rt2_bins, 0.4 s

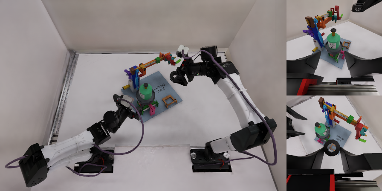R 324 -120 285, 39 74 -55, 88 -48 -1, 56. L 233 88 196, 84 -54 -5, -54 -84 -1, 91. Camera -169 41 950, 50 1 -87, -1 -100 -1

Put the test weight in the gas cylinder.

0 127 174 132 131 123 135 214 128 128 128 128 128 128 6
